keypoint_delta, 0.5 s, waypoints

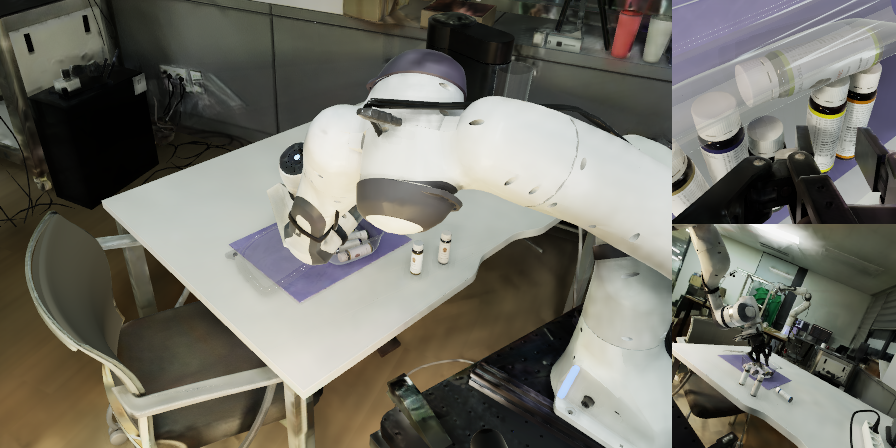R 4 795 1127, 21 80 56, -29 -49 82, 34. Camera 836, 0 58 82, 100 0 0

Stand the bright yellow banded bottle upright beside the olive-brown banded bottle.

R495515503501503496500499504
